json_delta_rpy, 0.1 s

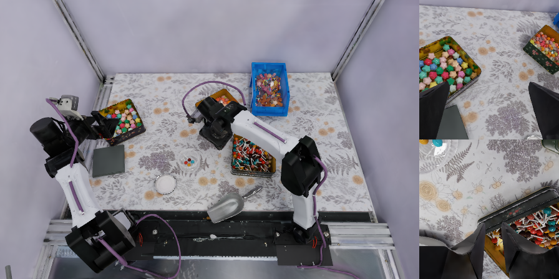R 300 -12 122, 21 23 -95, 83 -55 5, 21. L 318 377 268, 93 -29 -21, -23 -94 26, 98. Camera -157 3 960, 50 2 -87, 1 -100 -2

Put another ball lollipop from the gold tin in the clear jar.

{"right": {"position": {"x": 2.9, "y": -30.6, "z": -0.3}, "rotation": {"roll": -2.5, "pitch": 0.9, "yaw": 1.0}}}
